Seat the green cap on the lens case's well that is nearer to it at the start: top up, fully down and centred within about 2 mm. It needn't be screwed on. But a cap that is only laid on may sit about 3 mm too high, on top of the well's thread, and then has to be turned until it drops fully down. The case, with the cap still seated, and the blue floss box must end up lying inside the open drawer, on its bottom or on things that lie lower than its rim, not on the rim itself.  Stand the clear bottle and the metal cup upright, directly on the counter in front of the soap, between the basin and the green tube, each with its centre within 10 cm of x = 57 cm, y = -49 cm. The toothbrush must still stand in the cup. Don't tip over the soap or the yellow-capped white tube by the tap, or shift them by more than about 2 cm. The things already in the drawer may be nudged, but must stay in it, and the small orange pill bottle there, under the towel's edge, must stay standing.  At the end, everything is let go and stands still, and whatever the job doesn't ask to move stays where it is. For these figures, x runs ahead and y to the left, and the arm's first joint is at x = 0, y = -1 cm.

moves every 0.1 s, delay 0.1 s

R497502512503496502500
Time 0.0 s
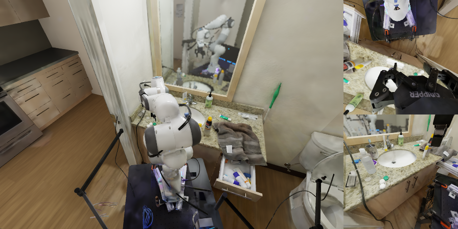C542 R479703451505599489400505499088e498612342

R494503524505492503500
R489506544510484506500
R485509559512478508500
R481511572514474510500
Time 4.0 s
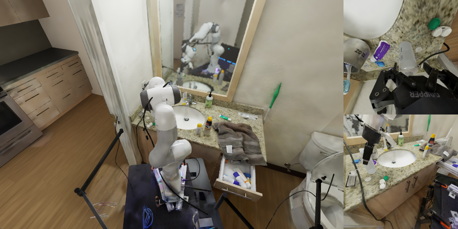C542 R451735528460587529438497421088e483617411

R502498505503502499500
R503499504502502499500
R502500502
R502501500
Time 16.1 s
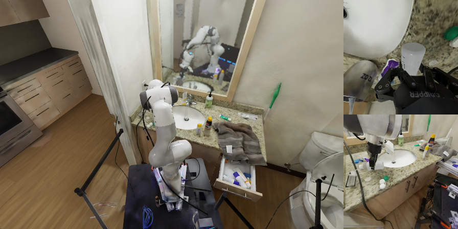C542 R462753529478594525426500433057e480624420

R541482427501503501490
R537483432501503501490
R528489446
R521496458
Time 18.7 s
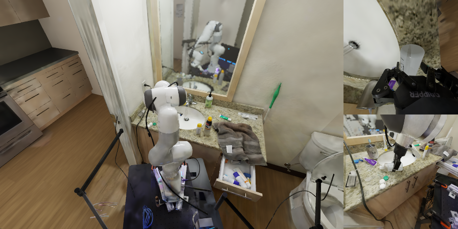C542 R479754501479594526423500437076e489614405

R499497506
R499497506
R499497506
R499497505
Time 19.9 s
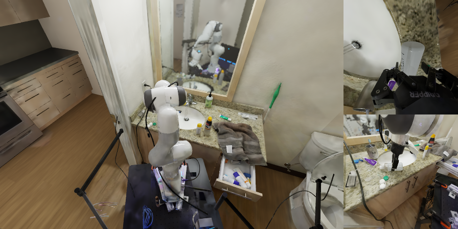C542 R479753502484597520424501435079e489614405

R497502506472503477500
R499504509472503475500
R500505511471503474500
R501507512472502474500
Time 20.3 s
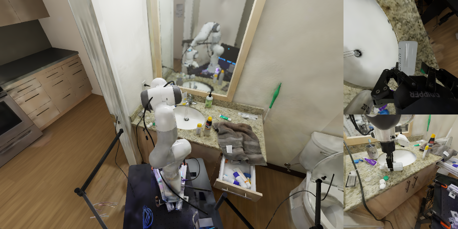C542 R477751501507599489424498435079e483618411

R500508513473502475500
R500508512478501478500
R499507512482501482500
R499505509488501487500
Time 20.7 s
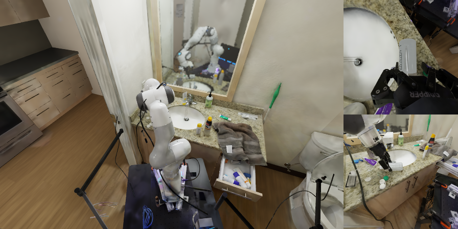C542 R477753502527590465423498436079e474629423

R499501507493501492500
R500498505496501495500
R500495502498501496500
R500495500498501497500
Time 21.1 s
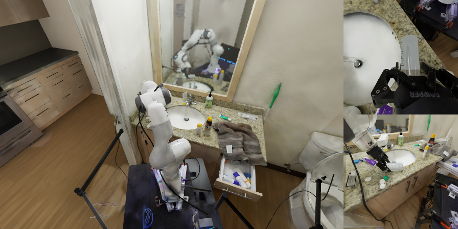C542 R477755505533585459423499436079e470636429

R500495499498501497500
R499498499
hold
hold
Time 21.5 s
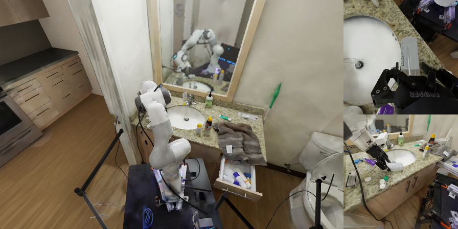C542 R477753504534584458423499437079e470636430

hold
hold
hold
hold
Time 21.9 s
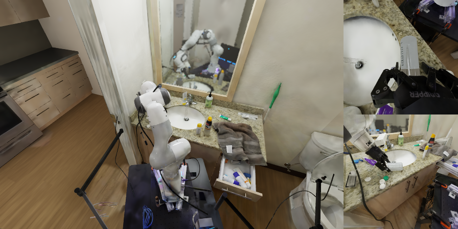C542 R477754504535583457423500437079e469637430

hold
hold
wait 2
R500499499500500501460
R500499499500500501460
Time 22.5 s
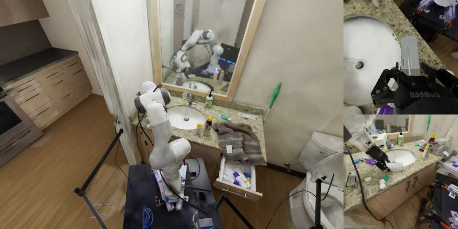C542 R477754505535583457422500437077e469637430

R499499499500500501460
R500499499500500501460
R499499499500500501460
R500499499500500501460
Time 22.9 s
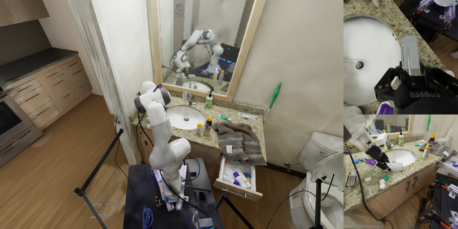C542 R477754505535583458422500437058e469637430

R500499499500500501460
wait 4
R499487499
R499475499
R504463500502501502490
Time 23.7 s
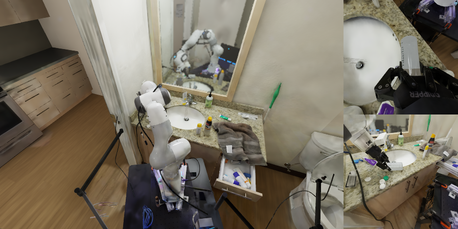C542 R477753505535584458422500437057e469637430

R510454502504501504490
R530452508512503509490
R548453511518505513490
R564455514524506517490
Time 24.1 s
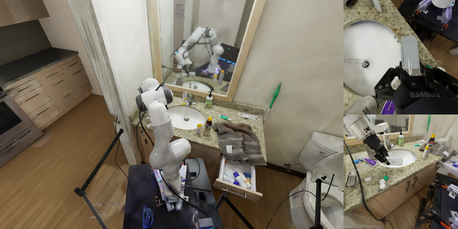C542 R480741508529588463421501439057e474630425

R570457514528507521490
R570462513530507522490
R568466514531507522490
R567474515530506520490
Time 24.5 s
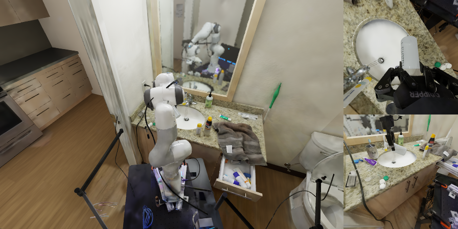C542 R504728515510599487416501446057e488618413

R567480519529506517490
R569486522529506515490
R572489526529506513490
R575491528529506512490
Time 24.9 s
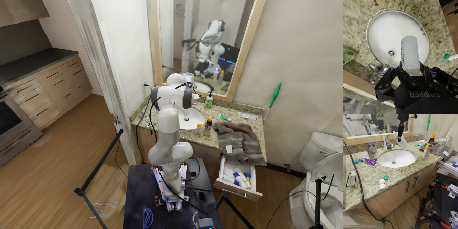C542 R526721520490598516412499453057e499613404

R578490530528507511490
R581493533528507510490
R583496537528507509490
R585502541525507507490
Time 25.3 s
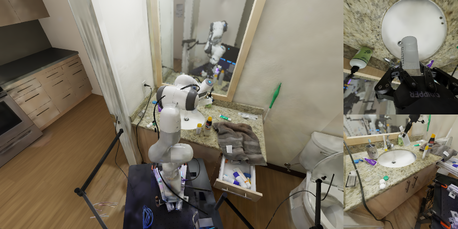C542 R549718525478587545408497460057e505614405

R586509543523506506490
R585517544520504505490
R585523544519504505490
R583526544518503504490
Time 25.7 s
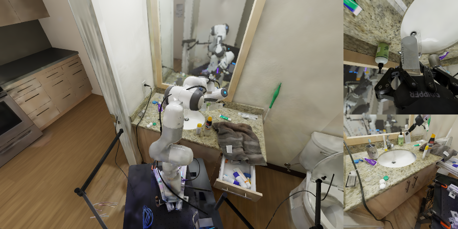C542 R573718532476571566406499466057e515621414

R581527543518503504490
R567530538514503503490
R553533532511502502490
R532535526507501501490
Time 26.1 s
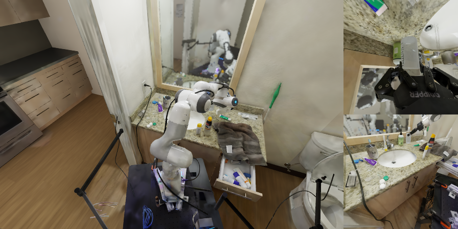C542 R593724539475560576405499470057e527632423

R517534521505500500490
R509528517503500500490
R506522514
R507514511
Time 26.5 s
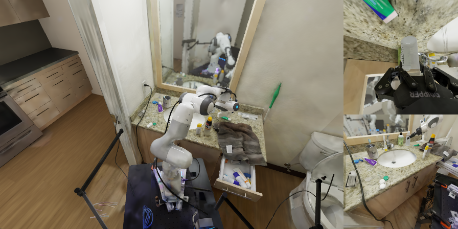C542 R599734543475556579404499471057e533641427

R508508509
R509505508
R508504507
R506505506
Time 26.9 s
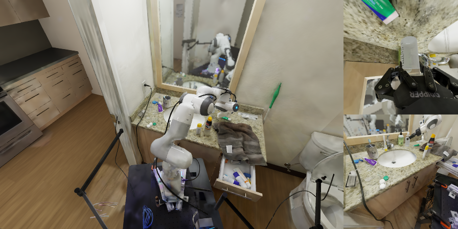C542 R599736544475556579404499471057e534642428

R504505504
R502504503
hold
hold
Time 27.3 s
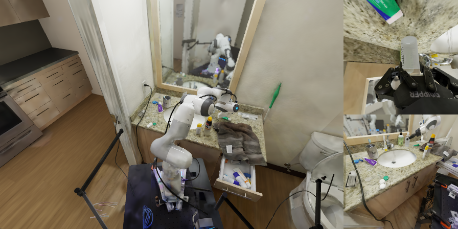C542 R601737545475555580404500471057e535645429

hold
R499501498
R499501498
R499501498
R499501498
R499501498
R499501498
R499501498
R499501498500500500519
R499501498500500500519
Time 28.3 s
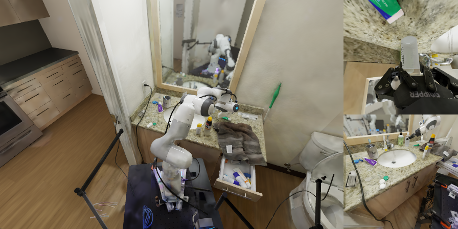C542 R601737546475554580404500471057e535645429

R499501498500500500519
R499501498500500500512
R499501498
R499501498
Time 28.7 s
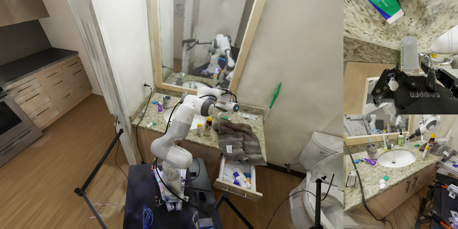C542 R601737546475554580404500471076e535645429

hold
hold
hold
hold
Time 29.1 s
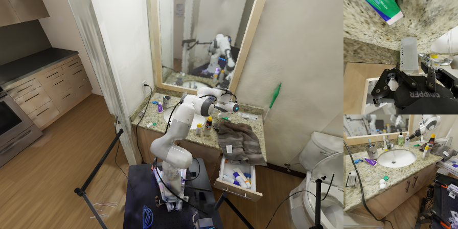C542 R601737545475555580404500471076e535644429

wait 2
R502492490
R505485481
R509473466
R512464455
R509449455495489497500
R504439460491480494500
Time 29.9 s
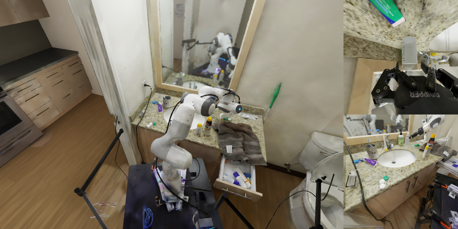C542 R605732540477553581404500472076e535641426

R495434472488473492500
R490434484485470491500
R471449497486476491500
R455463505486483491500
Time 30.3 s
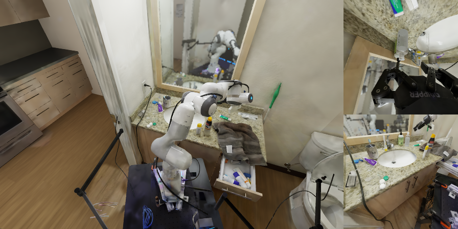C542 R603709529460561568416506446076e534633419

R438480510487488492500
R425488512488491493500
R420492509489493493500
R422493506490495493500
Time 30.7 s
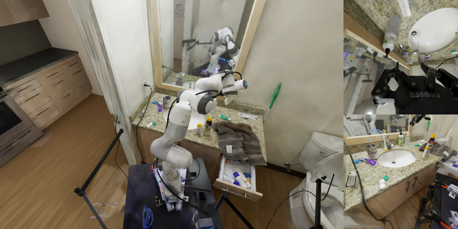C542 R584701533454570555427506432076e527628418

R423492505491496492500
R424491505492496492500
R425493509493496492500
R426495513493496492500
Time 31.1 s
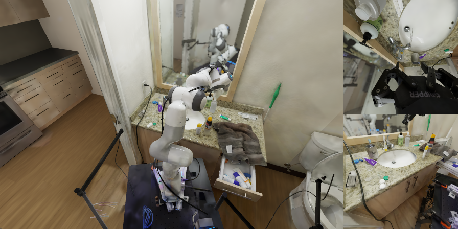C542 R558698537453576546435505425076e517622415

R429500519494492490500
R431503525495487489500
R435507533497483488500
R440510541498480488500
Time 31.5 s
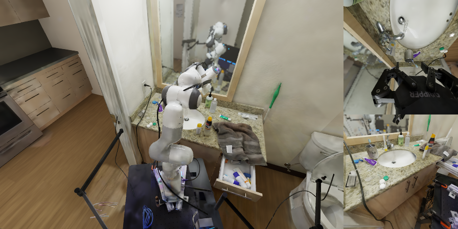C542 R532697542453580536447506416076e509620415

R445513550499478487500
R447518556499475487500
R448524559499473487500
R448527561499473487500
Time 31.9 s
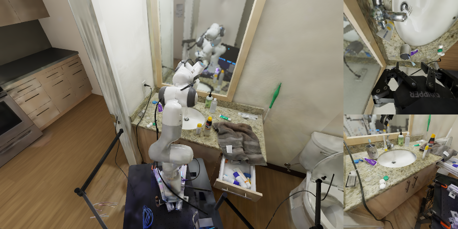C542 R511699553453585525469511406076e505625423

R456537555499479489500
R462545548499485491500
R475546536499492493500
R485541527500496495500
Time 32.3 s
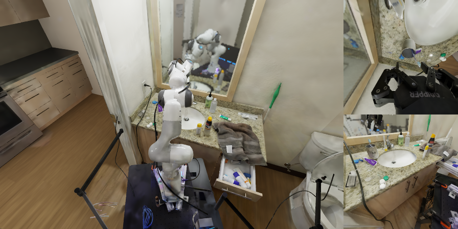C542 R496707564455588516489512401076e503638436

R495525519500498495500
R502511516501500496500
R504502514502501496500
R505500513502501496500
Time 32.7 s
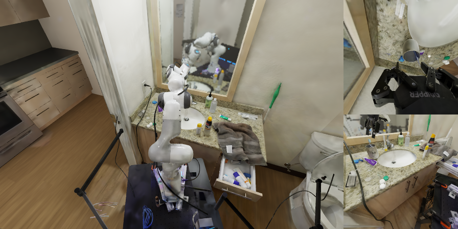C542 R491717568455589512494510401076e502645442

R505501512501501496500
R505502511501501496500
R504503510501501497500
R502502508
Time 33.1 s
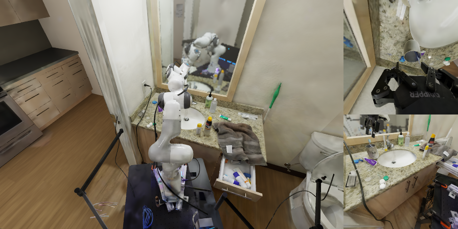C542 R492717569457589513494512401076e502646442

R501501506
R500499504
R500499502
hold
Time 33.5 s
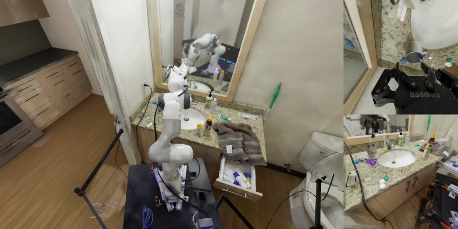C542 R492718571458590514494512401076e502648443

hold
hold
hold
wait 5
R497508501500500499460
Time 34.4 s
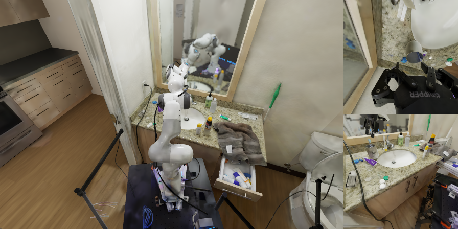C542 R492717571458590514493512401076e502649443

R493517503500500499460
R490526506500500499460
R488532507500500500468
R487535507500501500478
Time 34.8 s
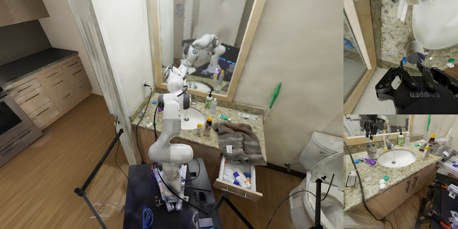C542 R490721572459590514494512401047e501650444

R486534507500501500488
R486530506
R486526505
R491516504
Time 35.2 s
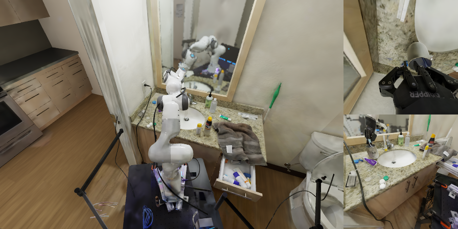C542 R486732574460591513493512401030e499654446

R495508503
R498501502
R499498502
R499497502
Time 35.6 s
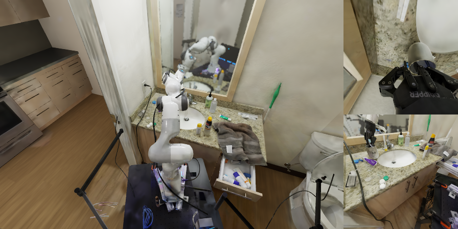C542 R485735574460591513493512401030e498656447

R499498501
R499498501
hold
hold
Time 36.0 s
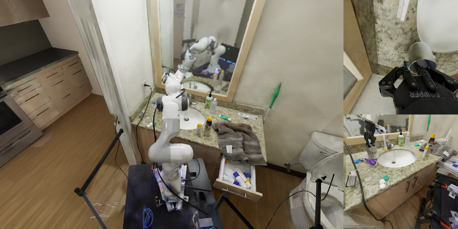C542 R484735574460590514493512401030e499656447

hold
hold
hold
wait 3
R500500499500499500470
